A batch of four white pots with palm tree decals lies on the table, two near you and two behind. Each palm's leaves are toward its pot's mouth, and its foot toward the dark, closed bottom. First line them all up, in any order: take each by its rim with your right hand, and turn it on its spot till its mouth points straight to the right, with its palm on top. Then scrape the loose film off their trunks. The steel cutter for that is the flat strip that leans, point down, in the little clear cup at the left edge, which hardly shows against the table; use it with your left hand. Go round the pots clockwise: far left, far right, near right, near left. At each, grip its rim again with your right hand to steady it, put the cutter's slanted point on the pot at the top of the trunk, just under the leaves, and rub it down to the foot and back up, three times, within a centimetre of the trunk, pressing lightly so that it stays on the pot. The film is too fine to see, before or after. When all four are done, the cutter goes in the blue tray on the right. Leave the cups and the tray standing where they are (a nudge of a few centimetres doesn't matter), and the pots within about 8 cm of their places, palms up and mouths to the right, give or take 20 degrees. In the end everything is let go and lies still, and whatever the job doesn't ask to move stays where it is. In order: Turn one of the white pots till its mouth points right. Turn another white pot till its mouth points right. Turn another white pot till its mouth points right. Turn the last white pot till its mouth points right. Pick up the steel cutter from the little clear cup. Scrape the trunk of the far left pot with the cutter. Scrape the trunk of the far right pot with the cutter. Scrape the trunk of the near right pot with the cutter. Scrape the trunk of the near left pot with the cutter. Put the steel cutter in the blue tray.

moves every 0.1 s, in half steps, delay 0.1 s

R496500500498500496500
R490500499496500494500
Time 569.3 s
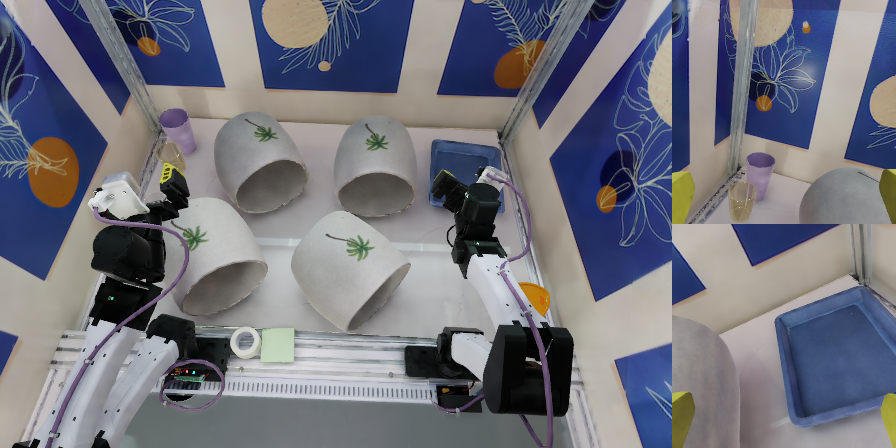C559 R578681387519532593590533471093 L410639363478484596597483519093

R478500497487500485500
R472498498481502475500
R468490496476504465493
R468484496473506457493
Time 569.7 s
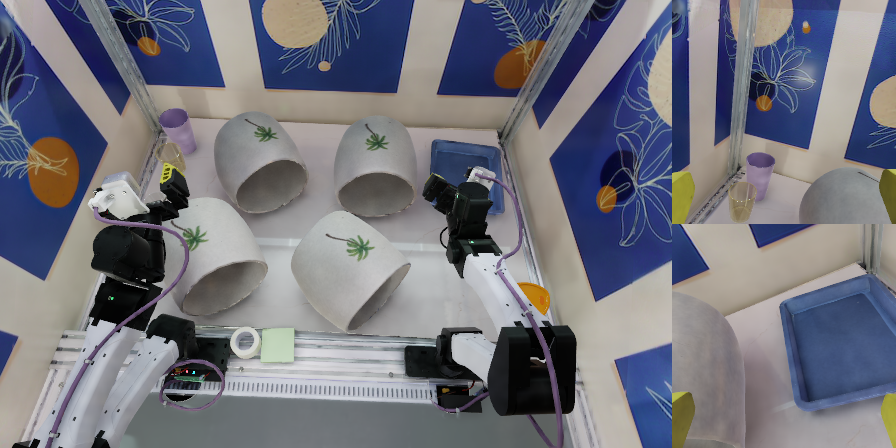C559 R571683387517538591593524473090 L410639363478484596597483519093

R469488490469508454489
R473496486467510450492
R477500479465512448489
R481500477465512446493
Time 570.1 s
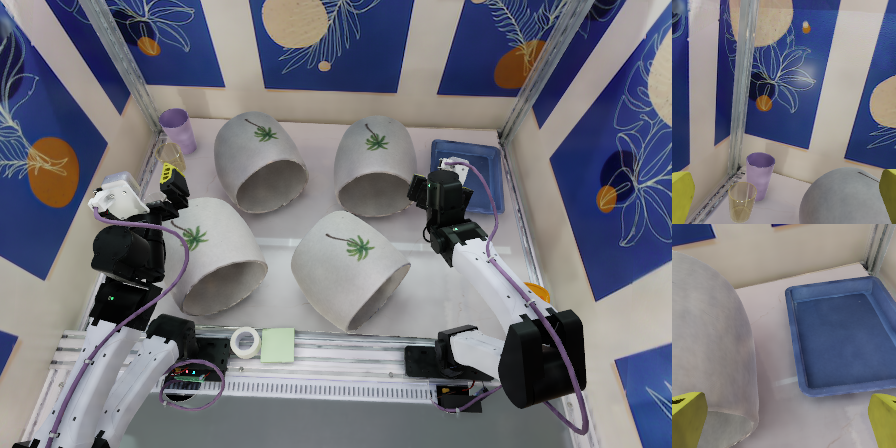C559 R559682387524547585597498474075 L410639363478484596597483519093

R481500477467512444490
R483498477469512444493
R483500479469510442494
R483500483471510442500
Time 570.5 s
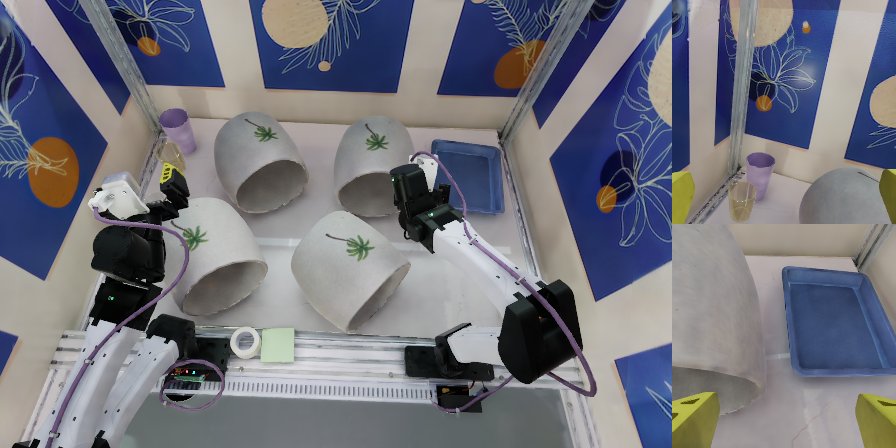C559 R552683385533553578594476477066 L410639363478484596597483519093

R483502485473510441500
R485502487475510443500
R499498486483510455500
R514496495490510463500
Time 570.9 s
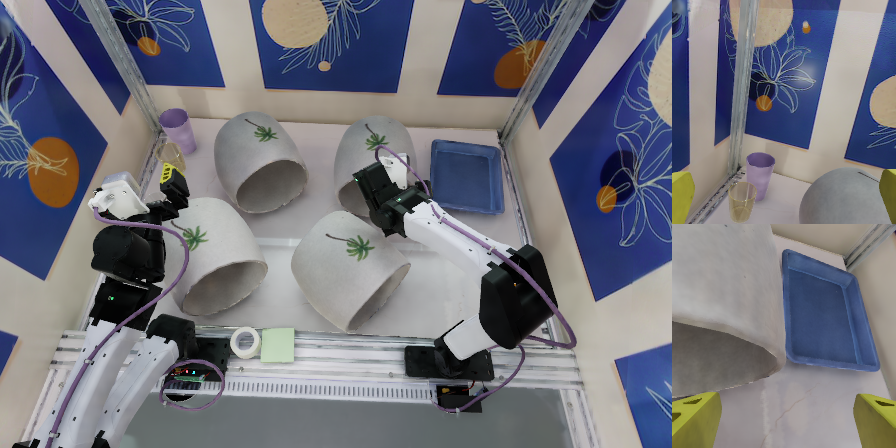C559 R544686385544554572586452483065 L410639363478484596597483519093

R524494503494510470500
R521494513497508474500
R519494515497506478500
R517492513497504478500
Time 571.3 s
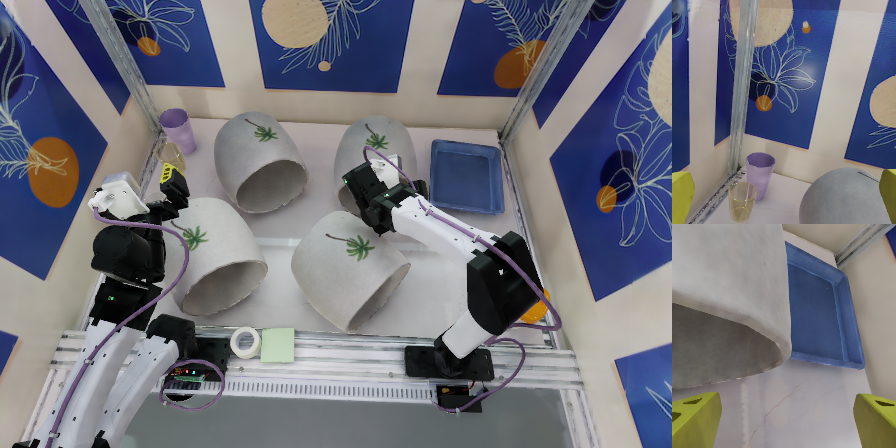C559 R545688386549553569582445484065 L410639363478484596597483519093

R517490517499504480500
R517490519501506480500
R517490519501506482500
R515484517503506484500
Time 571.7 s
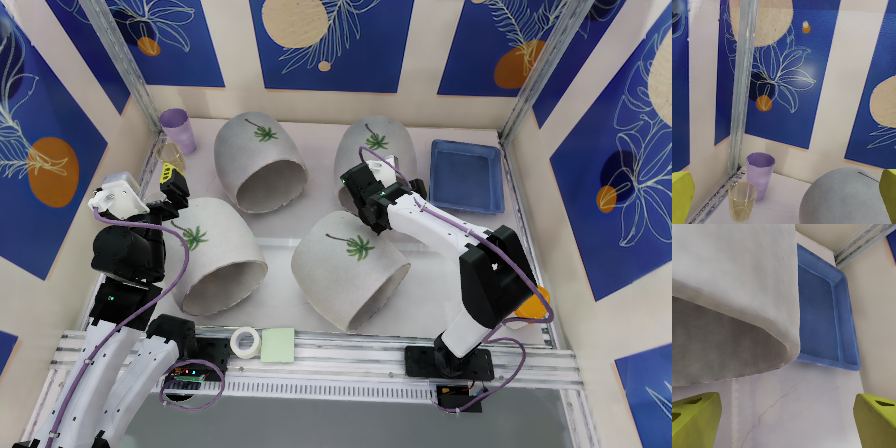C559 R545690387551553568579440487065 L410639363478484596597483519093

R513480513505506488500
R513476511507506490500
R515478509507506490500
R515478509507506490500
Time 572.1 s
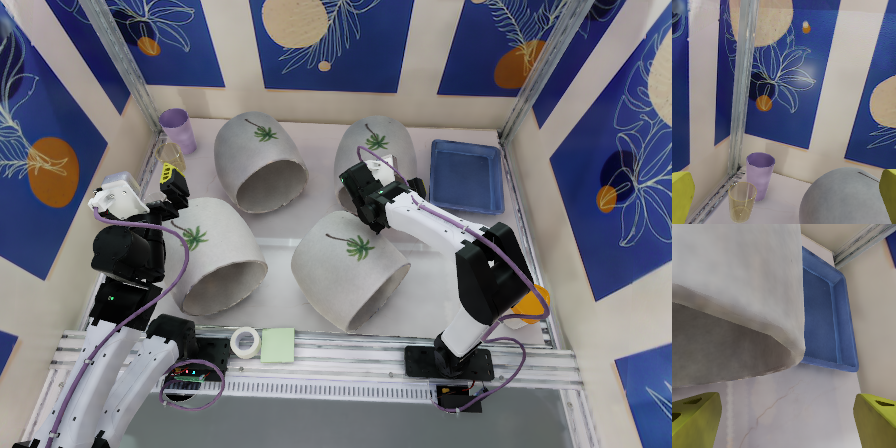C559 R545690388552552568578439487065 L410639363478484596597483519093

R515480509505506490500
R512482507506506492500
R508488506504504494500
R506496500
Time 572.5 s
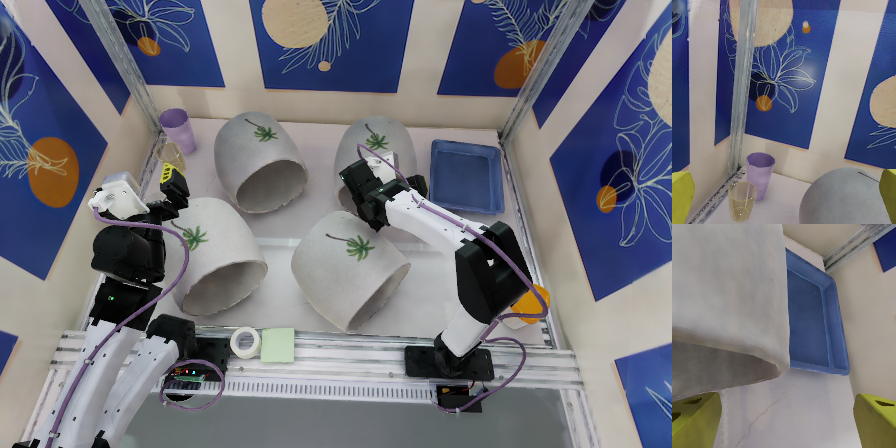C559 R546688389555549568576437484065 L410639363478484596597483519093

hold
hold
hold
hold
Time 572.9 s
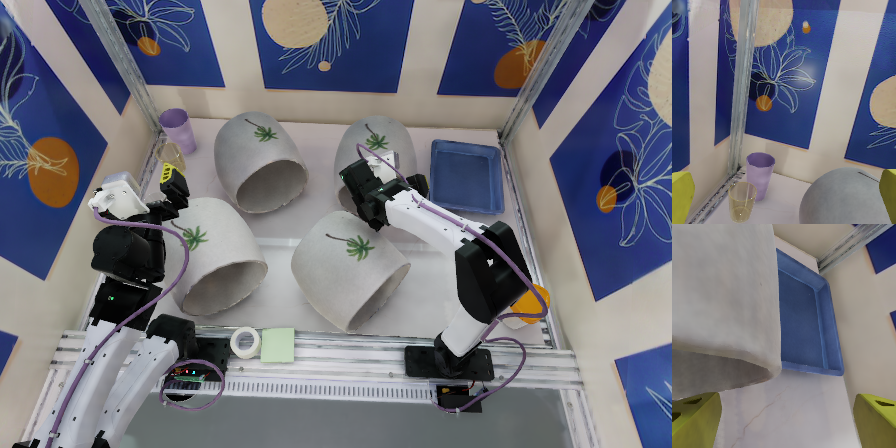C559 R547687389556548568575436483065 L410639363478484596597483519093

R502506506
R505510514
R507514524
R506516528
R502514526
R497512524500496504500
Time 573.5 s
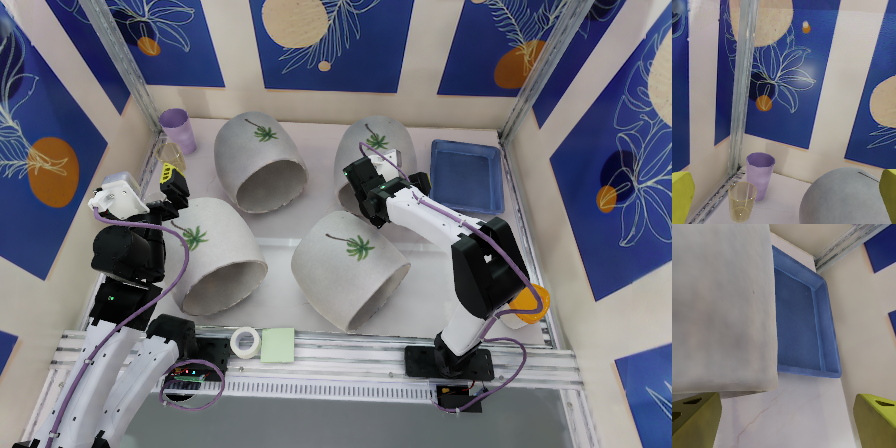C559 R550689392558547566573434482065 L410639363478484596597483519093

R495512518500496506500
R495512518500496506500
R495514518500496506500
R493516520498494506500
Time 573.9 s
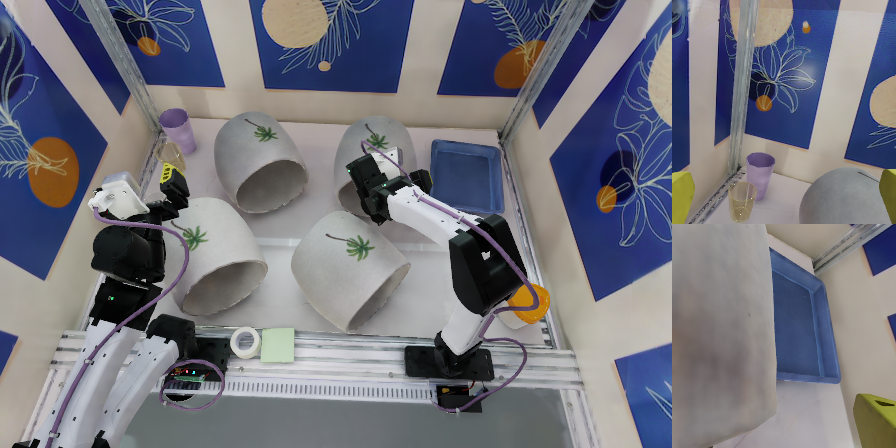C559 R551690395559546566573434482065 L410639363478484596597483519093

R491514517498494508500
R489512511498494508500
R486508507500494508500
R486508507500494508500
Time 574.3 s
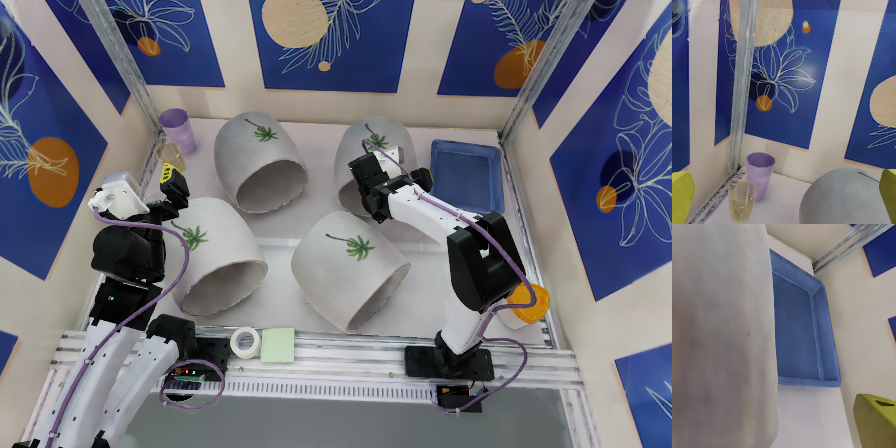C559 R552690396559546566572433482065 L410639363478484596597483519093

R486510505498494508500
R488510503498496508500
R490510503498496508500
R492508502498498506500
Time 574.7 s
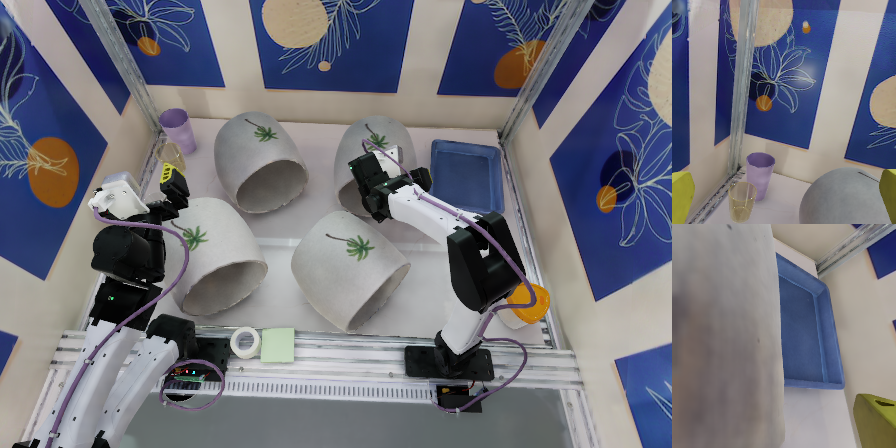C559 R551691396557547567574435483065 L410639363478484596597483519093

R494504500
hold
hold
hold
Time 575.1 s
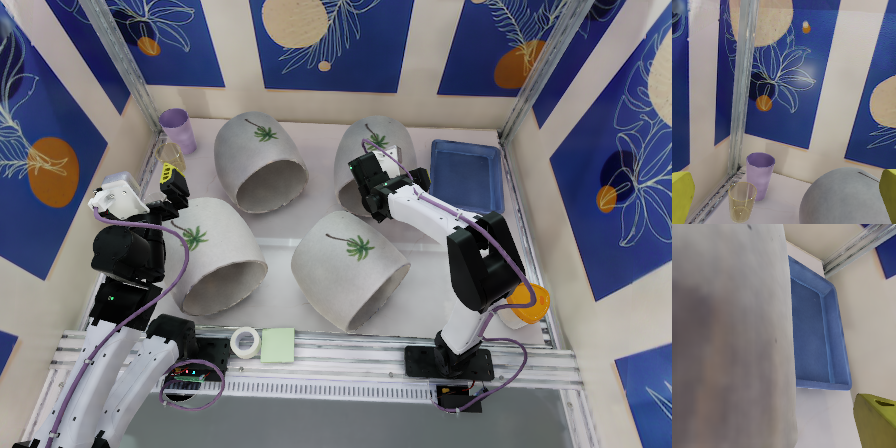C559 R550692397556549567575436484065 L410639363478484596597483519093

hold
R500500500500500500460
R500498500500500498460
R500498500500500498460
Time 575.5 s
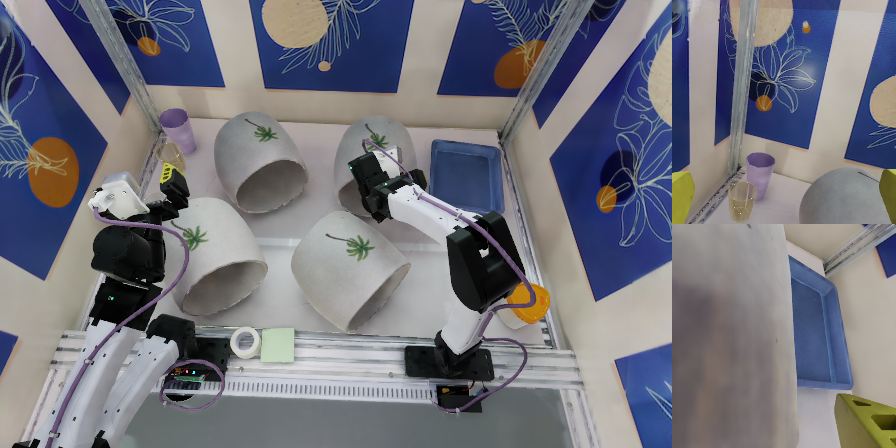C559 R550692397556549567575436484021 L410639363478484596597483519093

R500498500500500498474
R502498500500500498486
R500496500502500500491
R500498500502500500491
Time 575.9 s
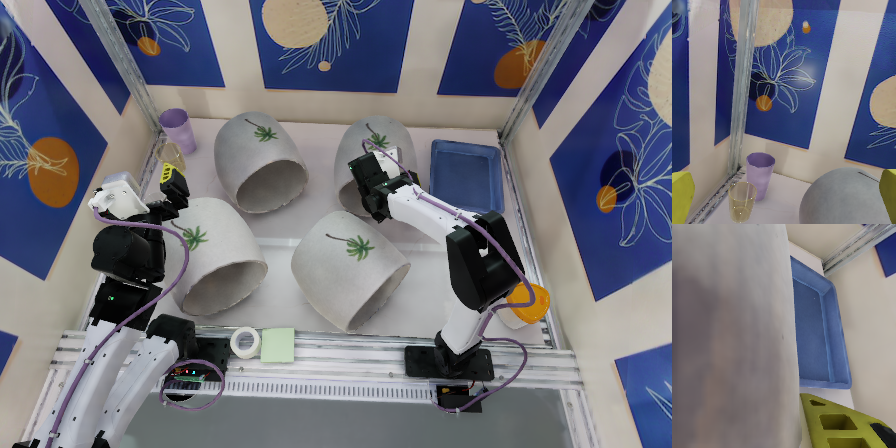C559 R550692397556549567575435484010 L410639363478484596597483519093

R500498500500500500491
R504496502502496500491
R508496506502494502491
R517498513502484502491
R529500518502474504491
R540502530502464506491
R542500540502456506491
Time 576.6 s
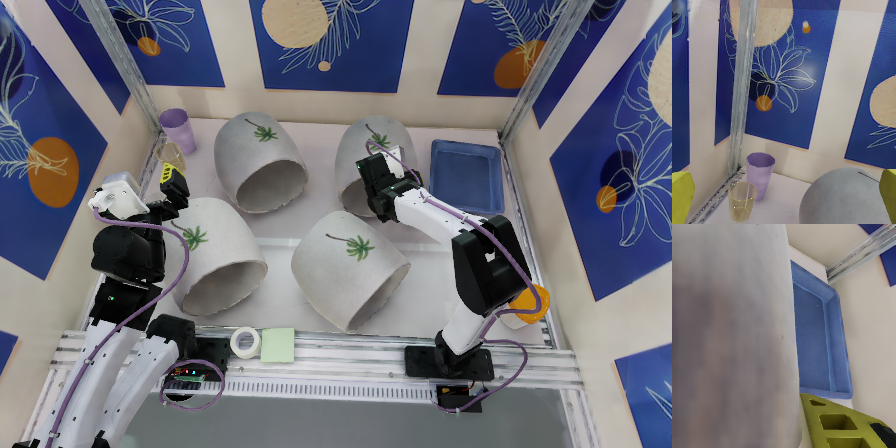C559 R555693399547550573578438492010 L410639363478484596597483519093

R541498548502450502491
R537496552502446500491
R531496554504444498491
R527496555504442498491
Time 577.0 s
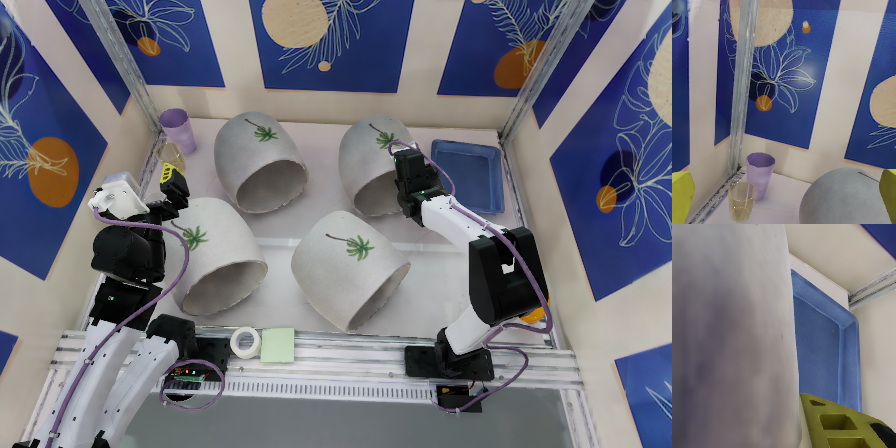C559 R561694406530553579581442508010 L410639363478484596597483519093

R521496555506442498491
R515494559506442498491
R510494564506440496491
R504492568506440496491
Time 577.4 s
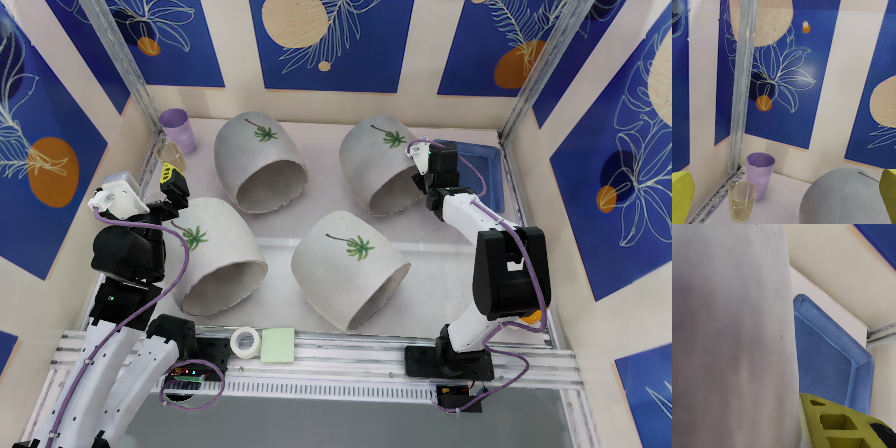C559 R568694415506554584577445530010 L410639363478484596597483519093

R500494568506440498491
R496494568506440500491
R492496567506440500491
R488496565506442500491
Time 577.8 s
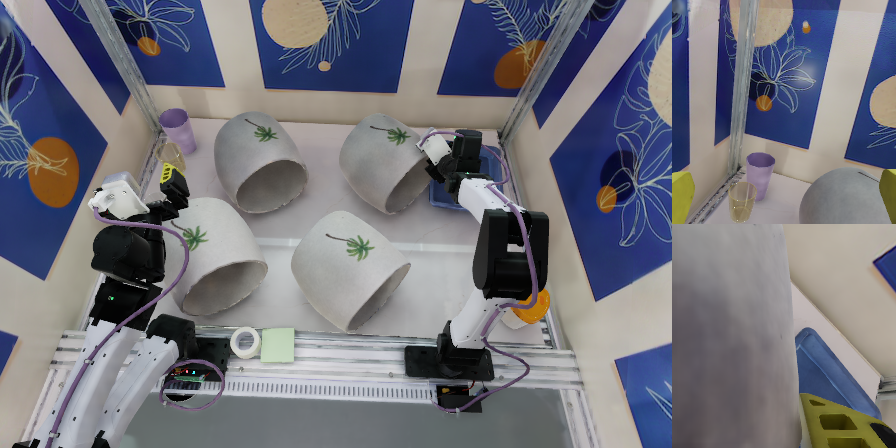C559 R570695425487555583569446547010 L410639363478484596597483519093

R482496563506442502491
R478496563504442502491
R474498562504442502491
R469498560504442502491
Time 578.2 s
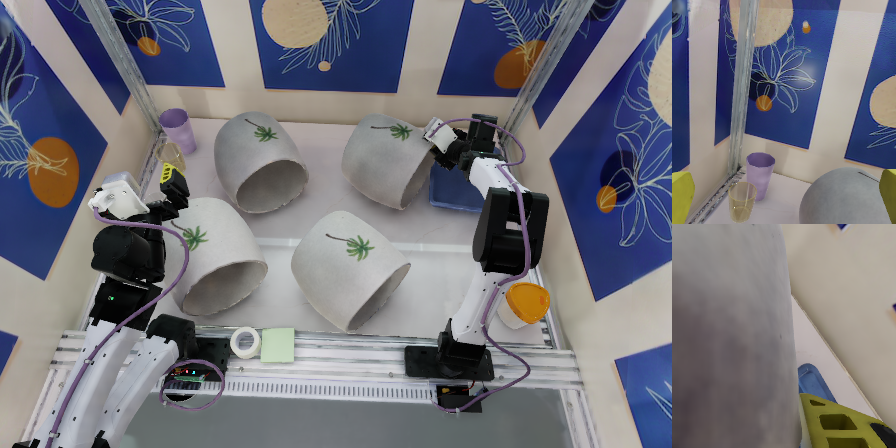C559 R570695437464556575555448565010 L410639363478484596597483519093

R465498554504444502491
R467498546504448502491
R472496530506460502491
R471496520506464502491
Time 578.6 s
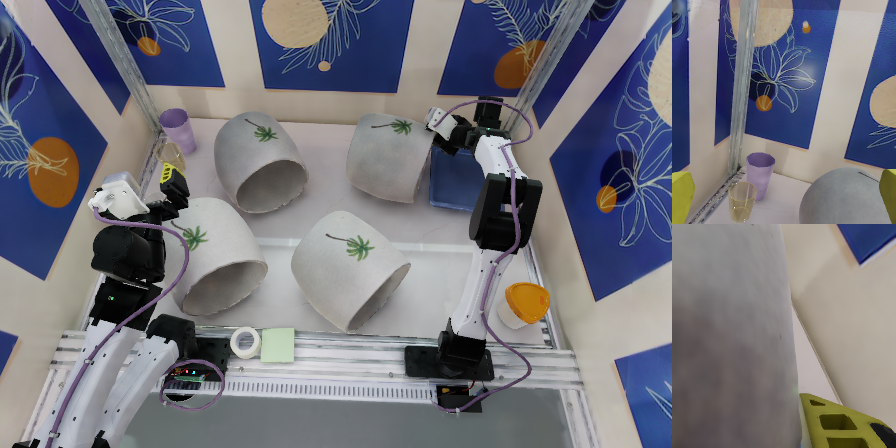C559 R568696445450556566543449575010 L410639363478484596597483519093

R473498516506468504491
R473498516504468504491
R477500509504474504491
R476500507502478504491
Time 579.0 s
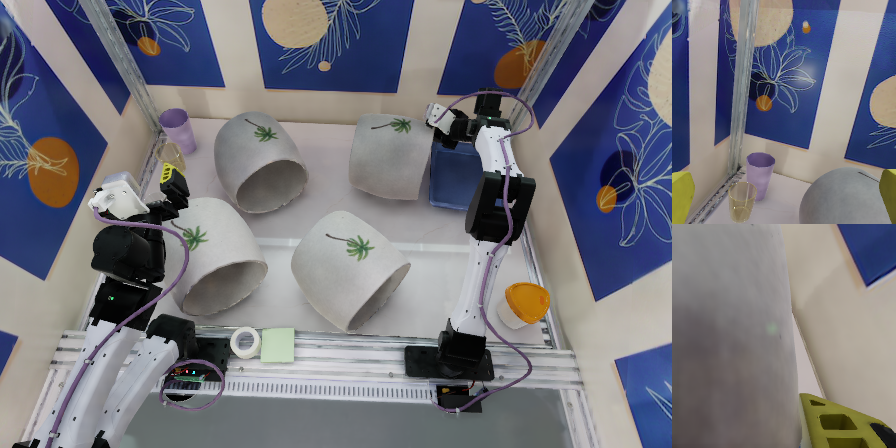C559 R566696449443556561534449579010 L410639363478484596597483519093

R478500505502478504491
R476500507502476506491
R478500503502480506491
R480500501504482506491
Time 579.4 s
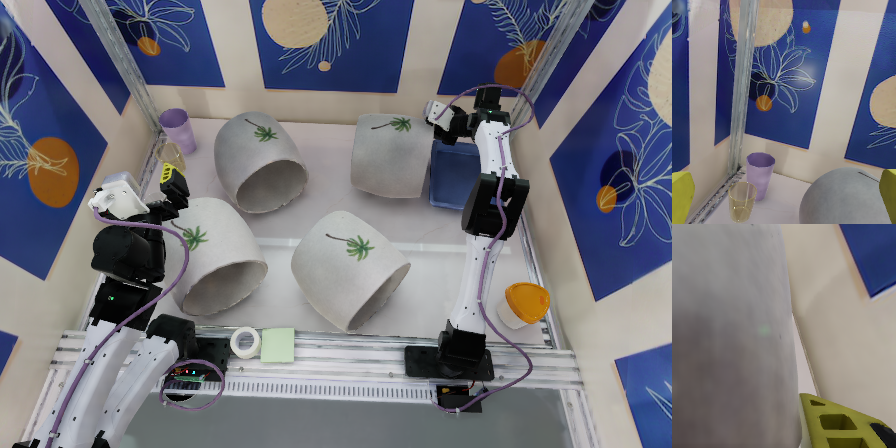C559 R566696451440556557529449581010 L410639363478484596597483519093

R480500501504482506491
R480500499502484506491
R482500497502486506491
R484500495502488504491
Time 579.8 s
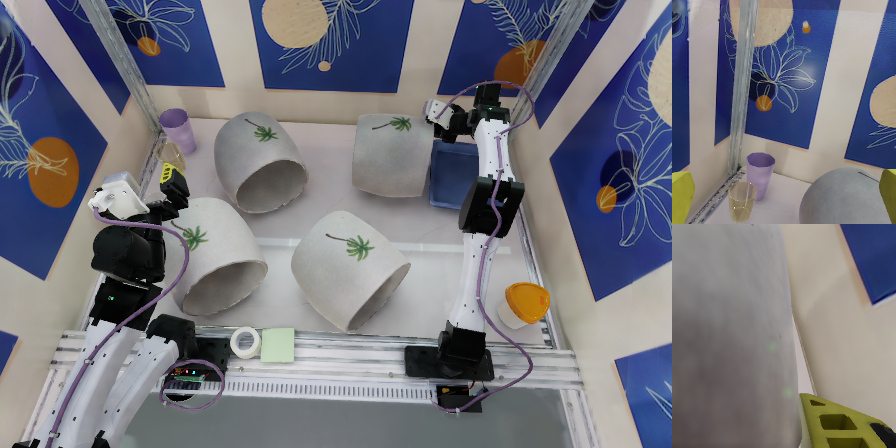C559 R565696452438556555527449582010 L410639363478484596597483519093

R484500493504488504491
R484500493504490506540
R484500493502490506540
R486498493502492506540
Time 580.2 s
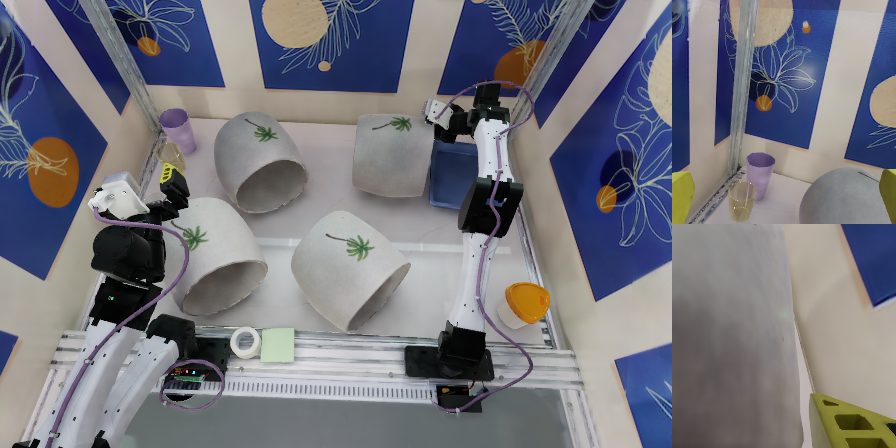C559 R565697451437556554526449582048 L410639363478484596597483519093

R488488495502494504517
R492492496502496504510
R494494498
R496496498
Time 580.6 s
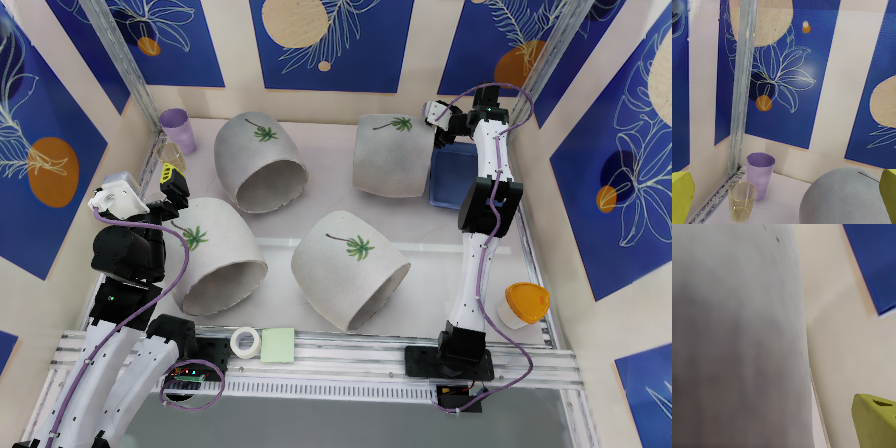C559 R563696451435554553525449582064 L410639363478484596597483519093

R498496500
hold
R500492500
R500494500
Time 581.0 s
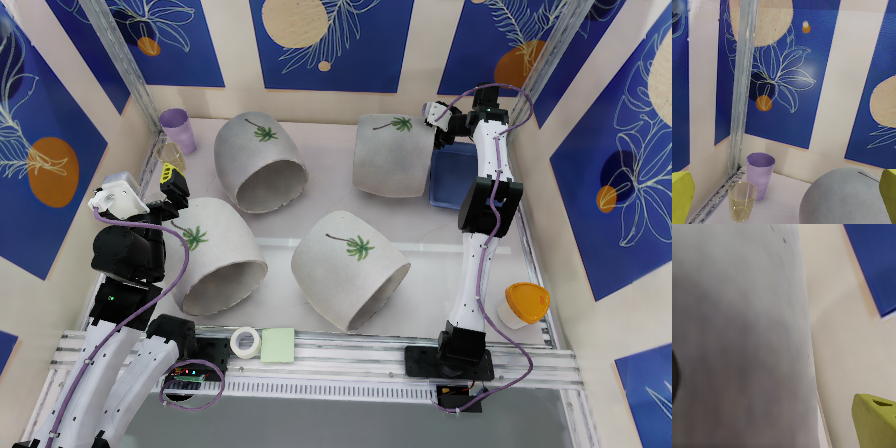C559 R563697451434554553525449582064 L410639363478484596597483519093

R500494500
R500494500
R500490500
R500490500
R500490500
R500490500
R500492500
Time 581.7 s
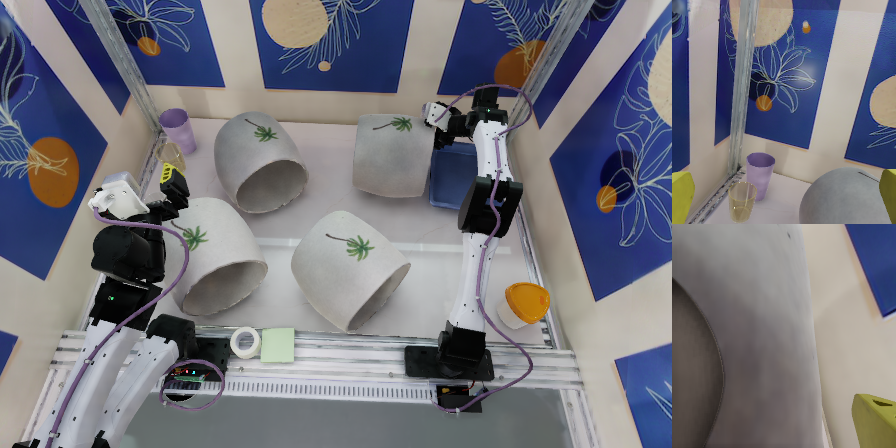C559 R563697451434554553524449582064 L410639363478484596597483519093

R500492500
R502496500
hold
hold
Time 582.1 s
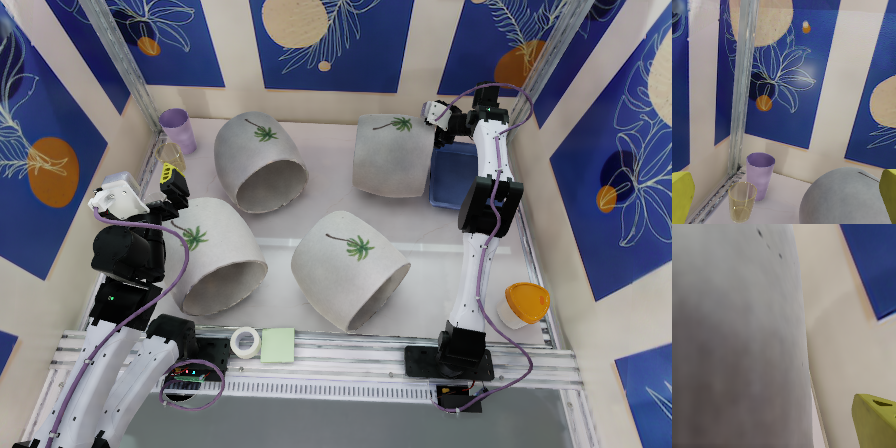C559 R563696451434553553524448582064 L410639363478484596597483519093

hold
R512498495
R520492491
R543482479
R562470466496500500500
R560472466
R559490450486500505500
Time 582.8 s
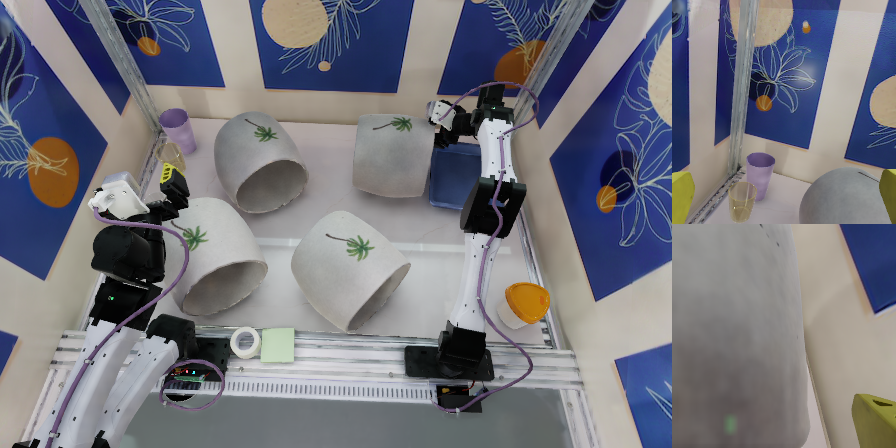C559 R569690449436553556525446580064 L410639363478484596597483519093

R544540431469500510500
R530554428465498512500
R517534417465500512500
R515506409471504512500
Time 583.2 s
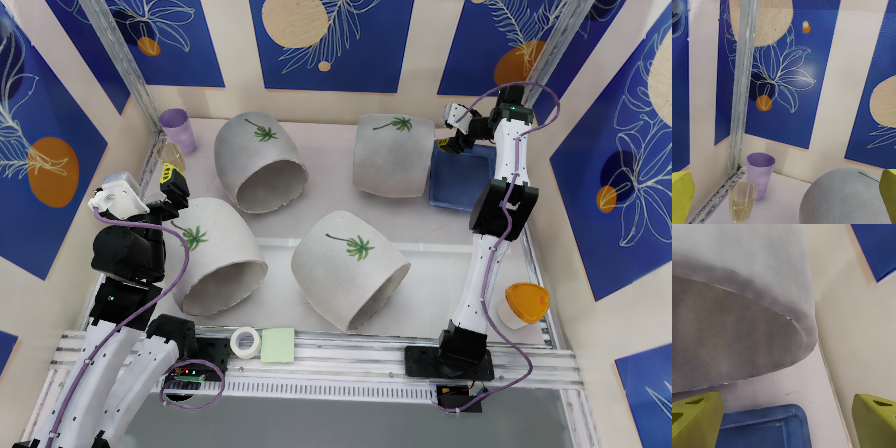C559 R575696441435558549528458586064 L410639363478484596597483519093

R510484397475508511500
R506474397480510509500
R506480432490508507500
R505494440490508507500
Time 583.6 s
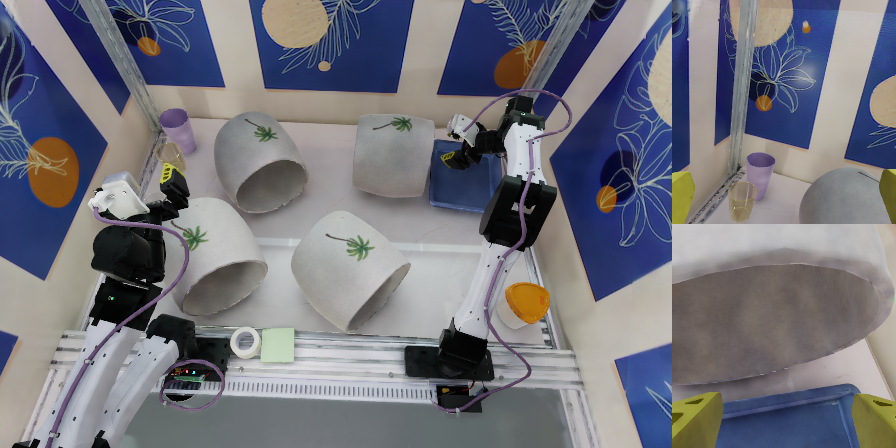C559 R575692425435561545533470589064 L410639363478484596597483519093

R504510436488510507500
R504518434484510507500
R504508432488514507500
R506500432490516505500
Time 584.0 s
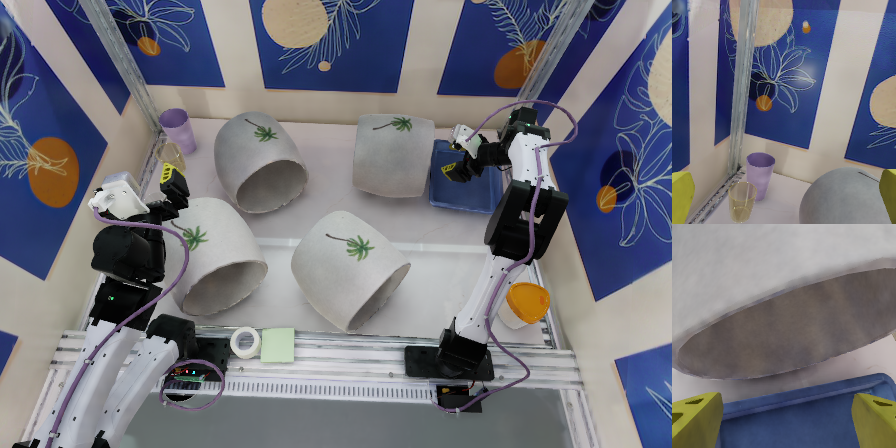C559 R574692414435562544537476590064 L410639363478484596597483519093

R502506424488516505500
R502506424490516505500
R501510422488518505500
R501514418488518505500
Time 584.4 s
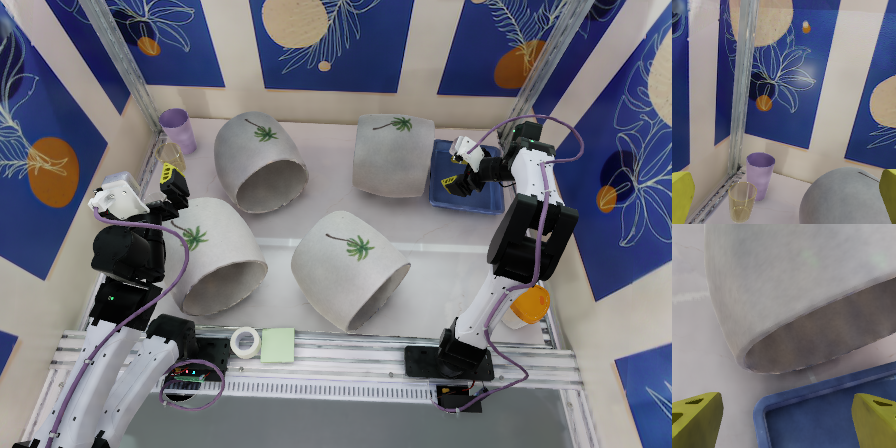C559 R572691400436562546544481588064 L410639363478484596597483519093

R499514418488520503500
R499514418488520503500
R497516418488520503500
R497520420486520503500
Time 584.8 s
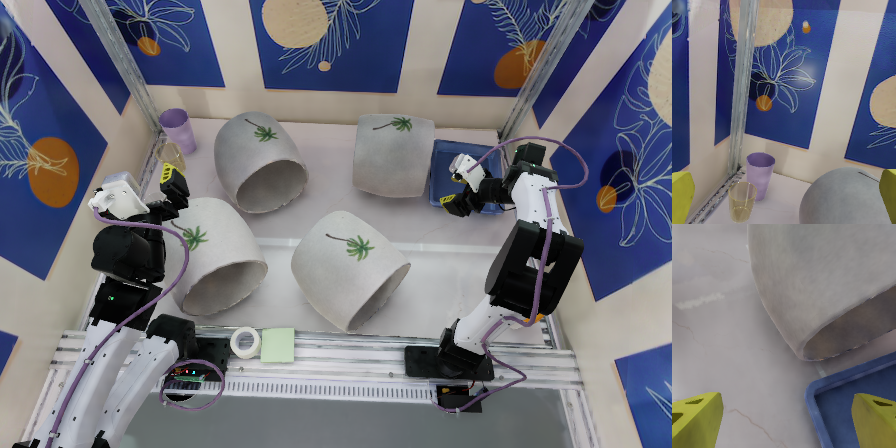C559 R569691386439562549551484584064 L410639363478484596597483519093

R495524418486520503500
R495526418486522503500
R493528418486522503500
R491528418486522503500
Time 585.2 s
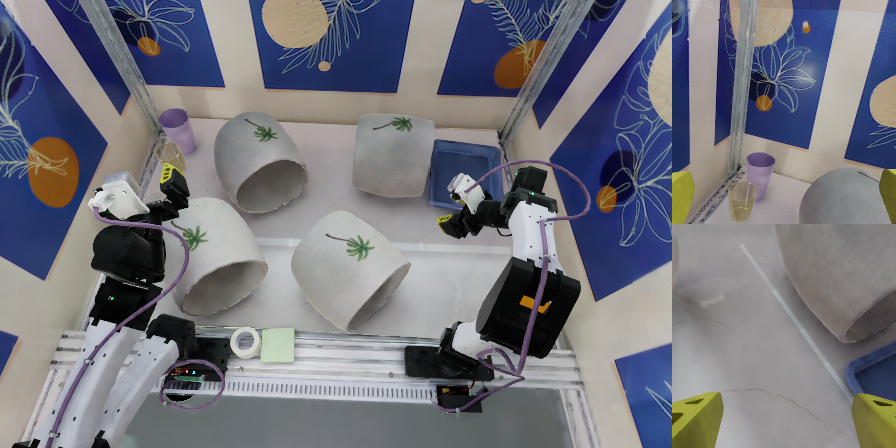C559 R566692370443563553560488579064 L410639363478484596597483519093

R491530420486522503500
R487534419484522505500
R483536419484524505500
R479536417482524507500
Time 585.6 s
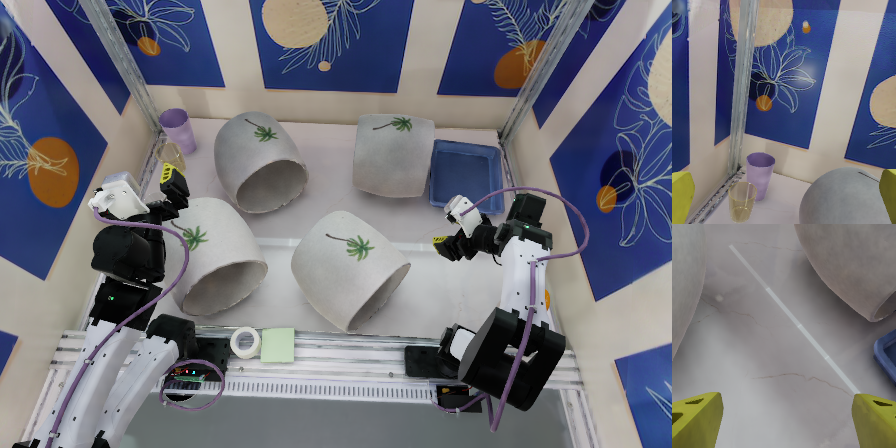C559 R563693359447562557566488574064 L410639363478484596597483519093

R473538415480524509500
R469538416479526513500
R472540424477524513500
R470542438477522515500
